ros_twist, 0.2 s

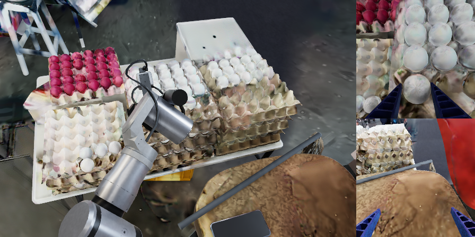R 334 -318 272, 92 26 -29, 26 -97 -3, 103. L 646 348 281, 66 28 -70, 39 -92 0, 44. Camera 126 224 953, 60 2 -80, 12 -99 6

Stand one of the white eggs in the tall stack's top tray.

right_twist: {linear: {x: 0.000, y: 0.000, z: 0.000}, angular: {x: 0.00, y: 0.00, z: 0.00}}
right_gripper: {position: 0.103}
left_twist: {linear: {x: -0.016, y: -0.003, z: 0.053}, angular: {x: 0.00, y: 0.05, z: -0.01}}
left_gripper: {position: 0.051}
